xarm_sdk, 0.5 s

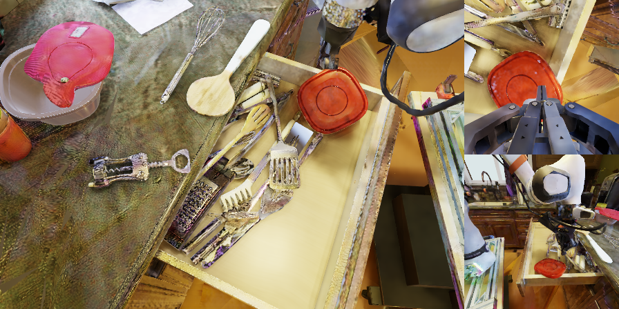R 416 -221 -2, -5 -20 -98, -3 -98 20, 0. Camera 593 288 514, 3 -45 -89, -100 -7 0
arm.set_servo_cartesian([415.7, -221.3, -2.2, 168.4, 2.2, -2.4])
arm.set_gripper_position(3)

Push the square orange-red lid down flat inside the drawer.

arm.set_servo_cartesian([373.0, -285.2, -13.3, 165.9, 0.1, -5.8])
arm.set_gripper_position(0)
